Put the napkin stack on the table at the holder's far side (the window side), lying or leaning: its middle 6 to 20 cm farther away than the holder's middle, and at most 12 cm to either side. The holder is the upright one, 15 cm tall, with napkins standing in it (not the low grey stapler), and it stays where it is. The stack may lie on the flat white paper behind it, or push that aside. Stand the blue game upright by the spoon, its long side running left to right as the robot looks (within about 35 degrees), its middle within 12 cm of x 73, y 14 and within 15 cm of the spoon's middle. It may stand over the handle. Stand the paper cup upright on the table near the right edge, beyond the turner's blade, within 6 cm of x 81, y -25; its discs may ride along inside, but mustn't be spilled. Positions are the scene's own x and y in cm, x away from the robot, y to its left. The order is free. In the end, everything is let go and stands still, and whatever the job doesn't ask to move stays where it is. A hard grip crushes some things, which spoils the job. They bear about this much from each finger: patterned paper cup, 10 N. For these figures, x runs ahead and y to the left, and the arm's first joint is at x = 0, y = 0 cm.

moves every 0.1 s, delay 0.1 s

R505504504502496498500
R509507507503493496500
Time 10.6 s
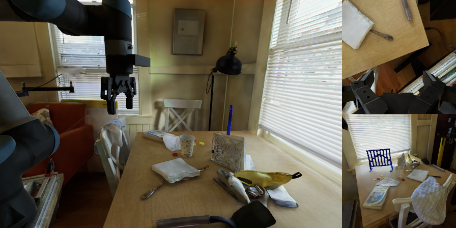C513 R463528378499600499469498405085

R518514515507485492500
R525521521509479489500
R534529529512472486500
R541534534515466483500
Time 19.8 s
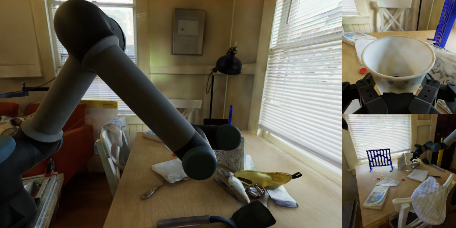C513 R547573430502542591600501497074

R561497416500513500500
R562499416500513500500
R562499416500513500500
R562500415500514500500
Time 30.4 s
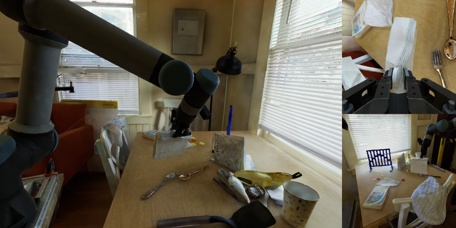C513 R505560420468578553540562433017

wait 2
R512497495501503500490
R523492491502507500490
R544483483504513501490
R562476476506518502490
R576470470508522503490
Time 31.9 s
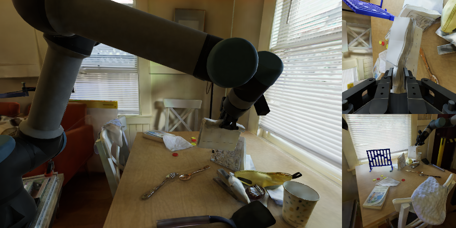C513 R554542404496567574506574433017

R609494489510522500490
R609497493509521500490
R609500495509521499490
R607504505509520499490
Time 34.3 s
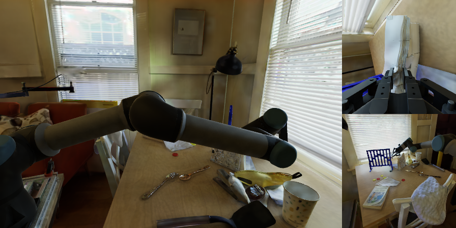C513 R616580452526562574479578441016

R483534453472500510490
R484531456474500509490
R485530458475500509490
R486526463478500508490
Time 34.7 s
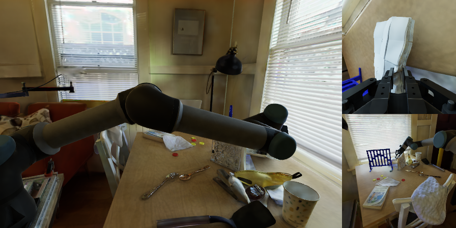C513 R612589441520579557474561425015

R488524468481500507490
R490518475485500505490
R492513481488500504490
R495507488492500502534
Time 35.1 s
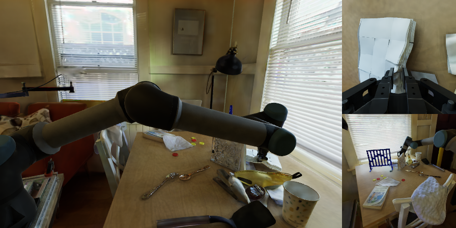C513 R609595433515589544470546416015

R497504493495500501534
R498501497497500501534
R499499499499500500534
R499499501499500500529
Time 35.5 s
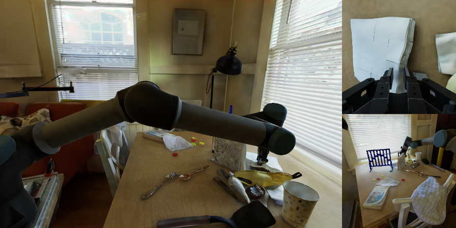C513 R608597430514591539469541414027

R500499501500500500515
hold
hold
hold
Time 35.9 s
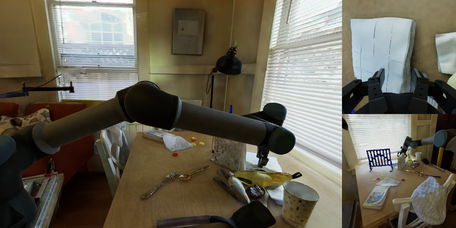C513 R608597430514591539469541414049

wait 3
R498488497
R497476493
R496463489
R495454486500499500500
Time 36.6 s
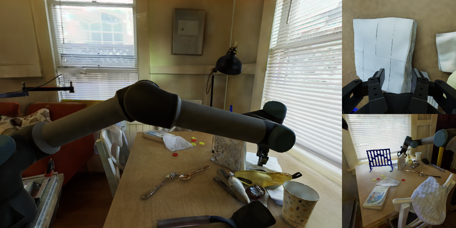C513 R608594430514591539469541414049

R493446486500495497500
R491441488501491495500
R488434495502483489500
R485429501503476485500
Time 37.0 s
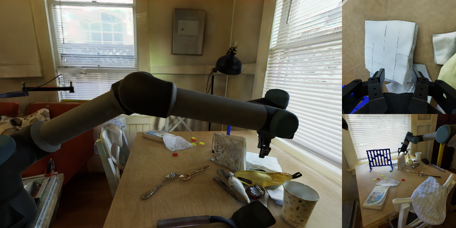C513 R606582428514591540473542413049

R482422507504469480500
R480416510505464477500
R479419518505462474506
R478424525504460473506
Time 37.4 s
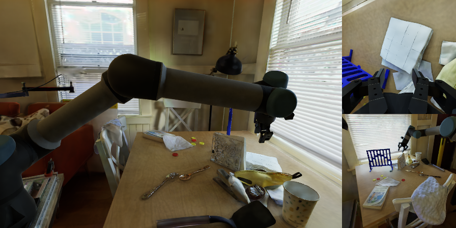C513 R602563430517587546501547412049

R477438538502460471506
R476451550500460469506
R475464561499461468500
R475473569498462467500
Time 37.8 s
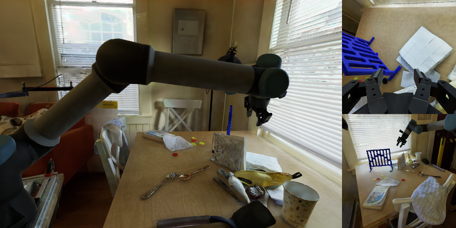C513 R597547438520581555541544420055

R474479574498462467500
R474482577497462466500
R475485574497464468500
R477486570497466470500
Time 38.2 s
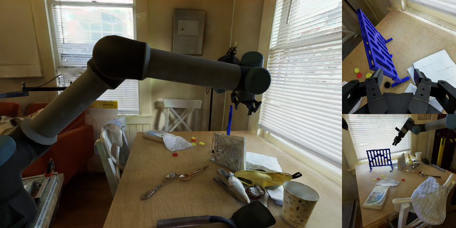C513 R591541455524576560574526438055

R481489557498472476500
R484493546498478481500
R489497533499484486500
R493499524499489490500
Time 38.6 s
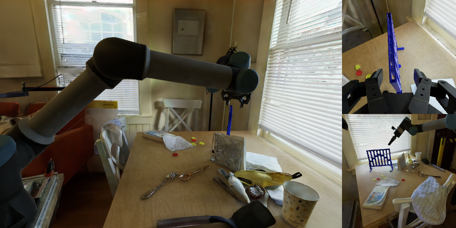C513 R586537470524572565590507458055

R496502515500493494500
R498503509500496496500
R499504505500497498500
R500505502
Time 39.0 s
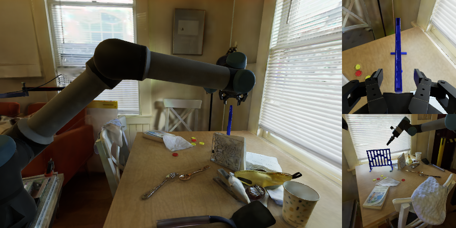C513 R585536474525571566593501464055

R500506501
R501506500
R501506500
R501504500
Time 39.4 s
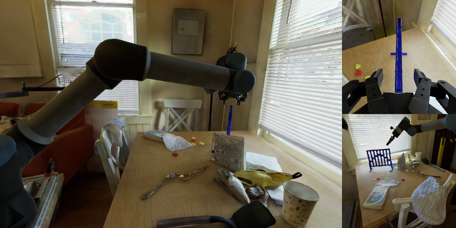C513 R585536475524570567594500466055

R501503500
hold
hold
hold
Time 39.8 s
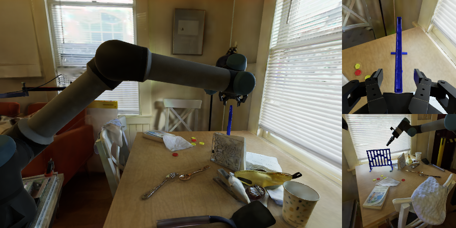C513 R585537475524571567594500466055

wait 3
R503508508
R506517517
R510529529
R514539538
R514541540
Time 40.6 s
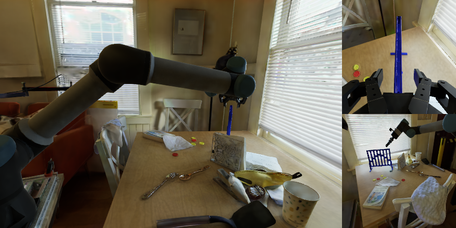C513 R587541478524571567594501466055

R514541539
R511534532
R509528526
R506519517
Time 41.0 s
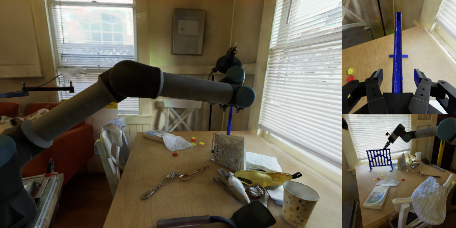C513 R590550487524571567594501466055

R503512511
R501507506
R500504503
R500502502500500500460
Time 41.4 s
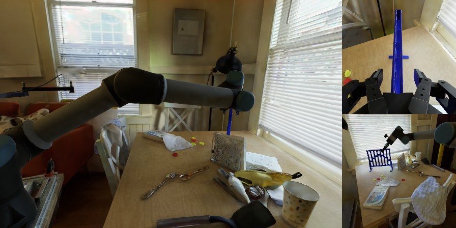C513 R591553490524571567594501466055

R500501502500500500460
R500501501500500500460
hold
R500501500500500500460
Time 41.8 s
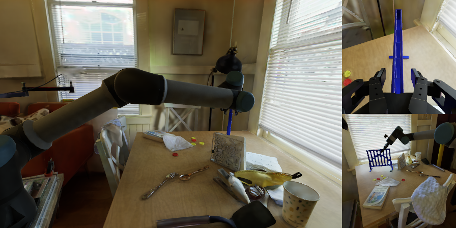C513 R591554491524571567594501466046

R500500500500500500469
R500500500500500500483
R500500500500500500485
R500500500500500500485
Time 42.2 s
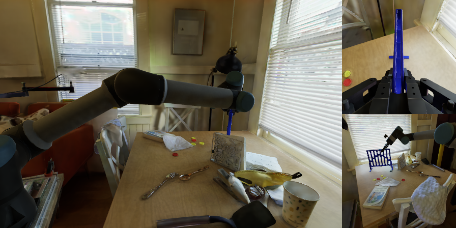C513 R591554491524571567594500466015

R500492500500500500485
R500483500
R497474501
R493466502
R489461504
R486459505
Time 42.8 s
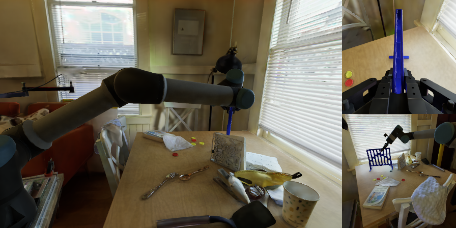C513 R591551491524571566594501466015

R486462505
R487467504
R490476503
R493482502
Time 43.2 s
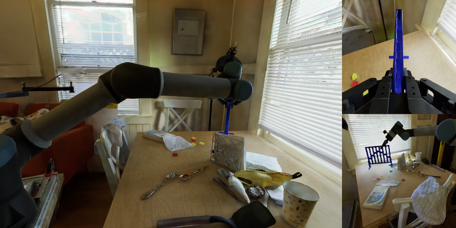C513 R588543492524571567594501466015

R496487501
R497490500
R498492500
R499492500
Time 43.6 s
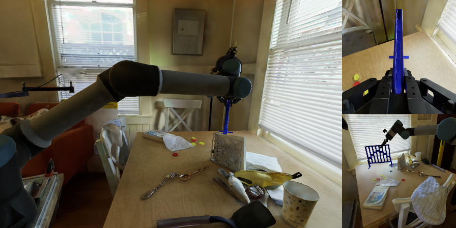C513 R587541493524571567594501466015

R499493500
R499495500
R499496500
R500498500
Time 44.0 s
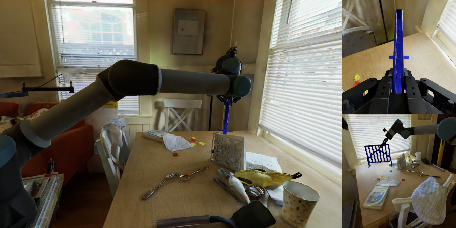C513 R586540493524571567594501466015

hold
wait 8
R489502505500496500490
R478501511500491500490
R456501518500483500490
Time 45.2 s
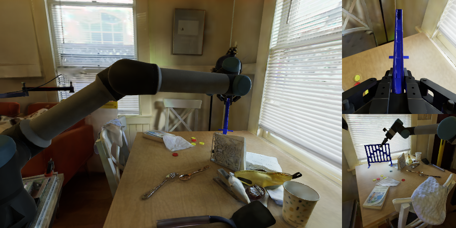C513 R586539493524570567594500466015

R437498524500476500490
R419497517500471500490
R406496509500469500490
R398496495500470500490
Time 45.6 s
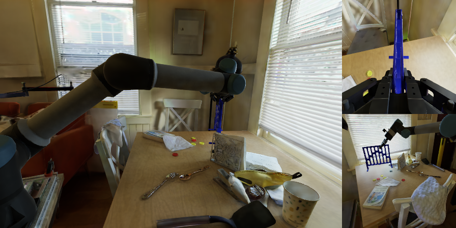C513 R573540497511571570599501483015

R395496483500471500490
R394496472500473500490
R395497465500474500490
R408498448501475500490
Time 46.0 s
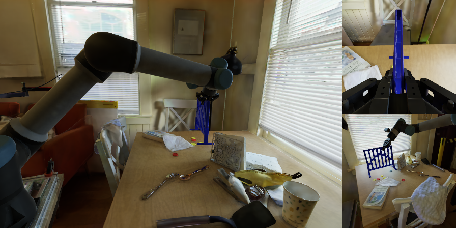C513 R549540495494571570600501508015

R422499433501476500490
R453500418501480500490
R480501407501484500490
R505502402500488500490
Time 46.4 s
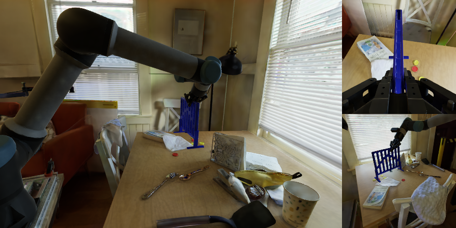C513 R530540481480571568596501528015

R522503400500491500490
R530504402500493500490
R535504404500495500490
R531512422500496499490
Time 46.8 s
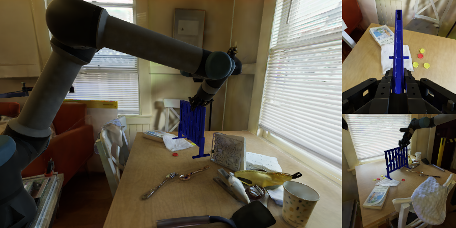C513 R534541458474571566593501536015

R527521439
R520529460
R514534476
R509532487
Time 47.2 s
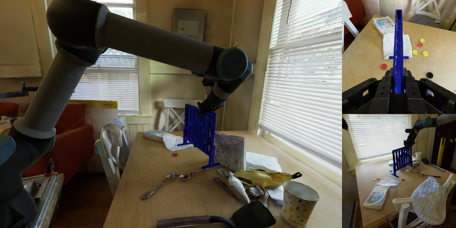C513 R540545442473571565592500539015

R505529493
R503521496
R501514497
R500509497
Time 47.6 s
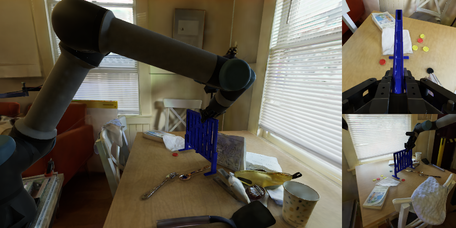C513 R542551440473571565592500539015

R500506497
R500504497
R500504497
R500503498
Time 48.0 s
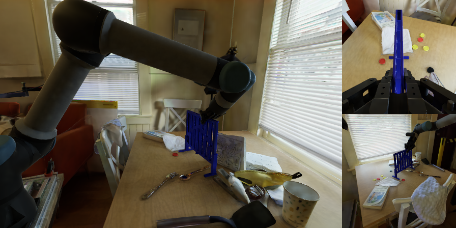C513 R542552440473571565592500539015

R500502498
hold
hold
hold
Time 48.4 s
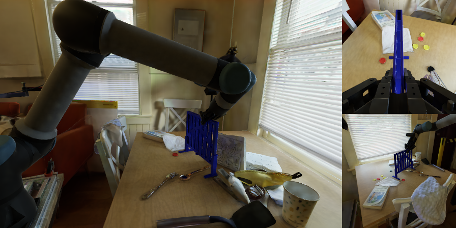C513 R542553440473571565592500539015

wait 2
R500499501500500500540
R500499501500500500540
R500499501500500500540
R500499501500500500540
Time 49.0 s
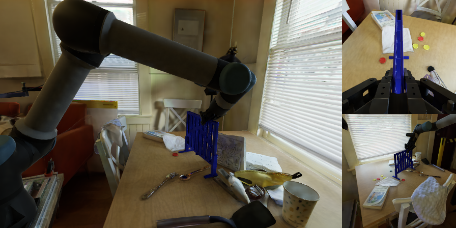C513 R542553439473571565592500539018

R503488494500500500540
R506476487500500500540
R505462476500500500536
R504450466500500500530
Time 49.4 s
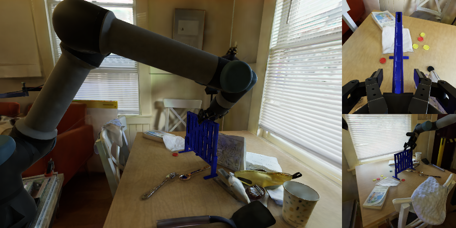C513 R543551438472571565592501539057

R486448455500500500527
R469451448500500500516
R461460451
R458469456
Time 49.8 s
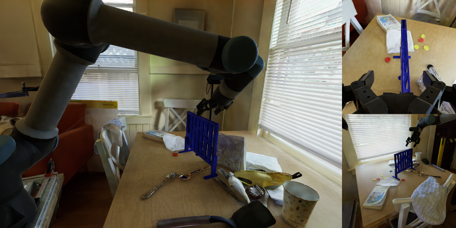C513 R542541431472571565592501539085

R464479466
R471485474
R480491483
R488494489
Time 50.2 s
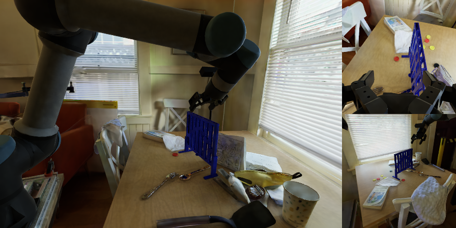C513 R532534420472571565592501539085

R493496493
R496497496
R497498497
R498499498
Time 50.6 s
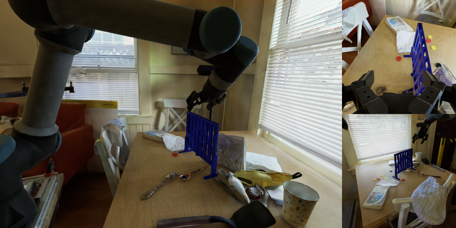C513 R530533419472571565592501539085

R499499499
hold
hold
hold
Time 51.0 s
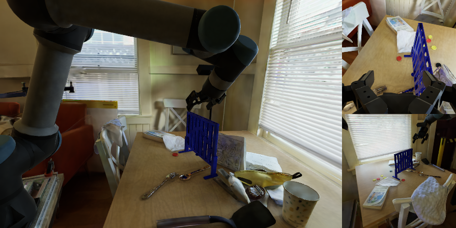C513 R529533418472571565592501539085

hold
hold
hold
hold
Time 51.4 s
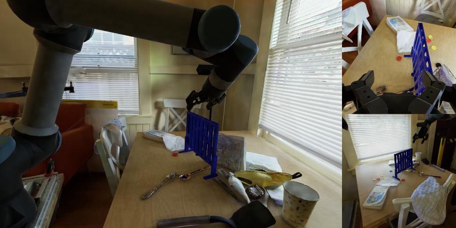C513 R529533418472571565592501539085

hold
hold
hold
hold
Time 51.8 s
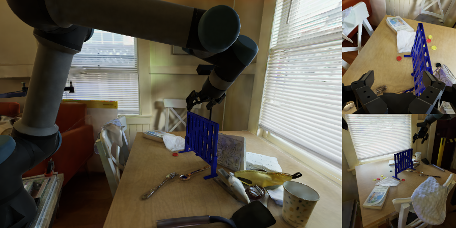C513 R529533418472571565592501539085

hold
hold
hold
hold
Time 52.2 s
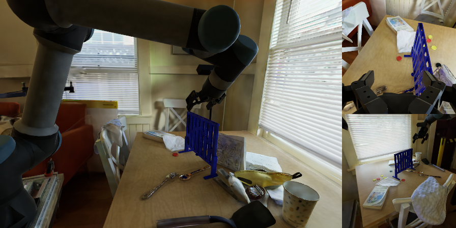C513 R529533418472571565592501539085

done
